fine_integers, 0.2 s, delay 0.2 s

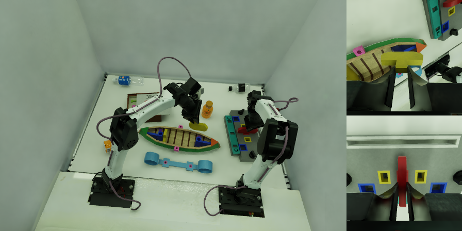R 341 -379 82, 3 -41 -91, -100 -8 1, 14. L 305 -71 182, 18 -50 -85, -33 -84 42, 22. Camera -195 21 944, 56 2 -83, 7 -100 2
34148,-37912,8239,20693,-19050,4441,1403,30476,-7108,18201,26012,-3806,3527,2184

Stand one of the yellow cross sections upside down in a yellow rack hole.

34124,-37910,8206,20696,-19058,4451,2840,34647,-18648,20171,20018,-1429,-72,0
